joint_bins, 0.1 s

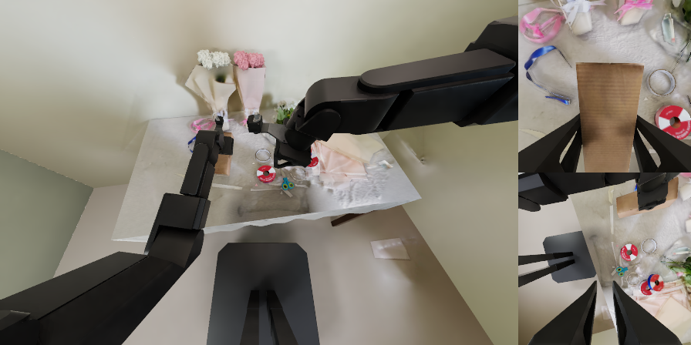R joints -87 31 101 -123 -83 -12 63, 430 -25 324, 6 30 -95, 98 -17 0, 23. L joints 20 -4 -8 82 6 3 -72, 630 178 132, 50 -4 -87, -8 -100 0, 57. Torso joints 20. Base. Camera 218 25 630, 50 0 -86, 0 -100 0

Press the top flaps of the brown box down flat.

128 128 128 128 128 128 128 62 138 128 128 108 128 127 122 140 128 128 128 128
